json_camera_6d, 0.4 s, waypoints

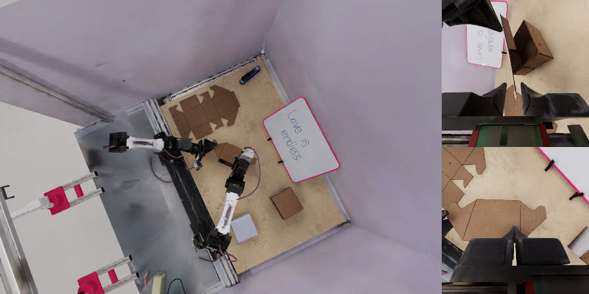R 109 78 1348, 23 -54 81, 93 37 -2, 0. L -43 2 1377, 92 22 33, -40 46 79, 36. Camera 1490, 0 -9 -100
{"right": {"position": [0.109, 0.078, 1.348], "rotation": [0.291, -0.758, -0.584, 0.929, 0.369, -0.015], "gripper": 0.000}, "left": {"position": [-0.043, 0.002, 1.377], "rotation": [-0.023, 0.860, -0.510, -0.402, 0.459, 0.792], "gripper": 0.036}}

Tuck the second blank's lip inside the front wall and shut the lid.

{"right": {"position": [0.107, 0.086, 1.400], "rotation": [0.369, -0.718, -0.590, 0.920, 0.374, 0.120], "gripper": 0.000}, "left": {"position": [-0.042, 0.006, 1.372], "rotation": [-0.247, 0.917, -0.313, -0.495, 0.158, 0.855], "gripper": 0.020}}
